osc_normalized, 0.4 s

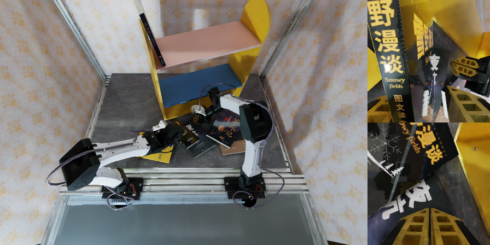R 343 -70 50, -13 71 -69, 99 16 -3, 0. L 246 29 96, 60 -35 -72, 51 -52 68, 39. Camera -112 1 854, 48 0 -87, -1 -100 0

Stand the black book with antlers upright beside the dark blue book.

[-0.008, 0.003, -0.009, -0.007, 0.011, 0.002, 1.00, -0.002, 0.002, -0.003, -0.002, -0.005, 0.003, 1.00]
